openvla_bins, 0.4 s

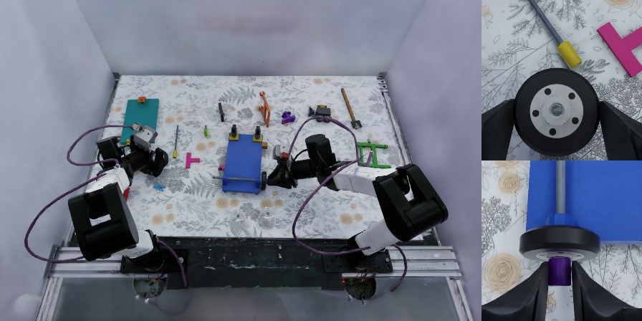R 97 62 971, -91 15 39, 9 -85 52, 17. L -282 -13 1015, 46 -40 80, 85 46 -26, 63. Camera 937, -1 -50 -86

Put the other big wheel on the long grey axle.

128 128 128 128 128 128 0 145 131 121 86 145 93 64
